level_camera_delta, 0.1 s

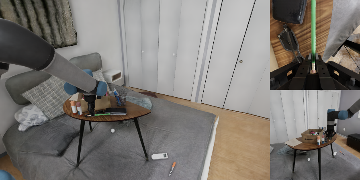R -298 532 802, 0 100 0, 10 0 -100, 6. Camera 572, -1 41 91, 100 2 0

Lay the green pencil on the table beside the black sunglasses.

R500508499499500500494
